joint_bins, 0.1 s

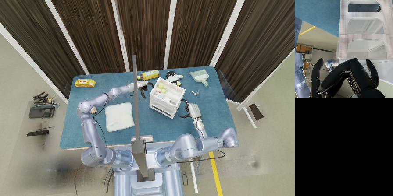R joints 10 -78 3 -92 -92 87 11, 349 -286 207, 35 81 -47, 86 -9 50, 105, tips -16 73 137, -22 164 138, -26 84 88, -42 83 81, -55 84 64. L joints -78 -79 -32 -66 13 -7 25, 481 -61 237, -52 -68 -52, 80 -60 -3, 99, tips 30 73 133, 45 158 136, 36 81 79, 48 81 65, 66 80 60. Camera -177 -32 1308, 50 -1 -87, -6 -100 -2

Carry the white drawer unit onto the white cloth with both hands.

131 126 127 128 126 127 127 255 128 128 128 128 128 128 128 128 128 128 128 128 128 128 128 140 135 126 111 128 136 130 254 128 128 128 128 128 128 128 128 128 128 128 128 128 128 128
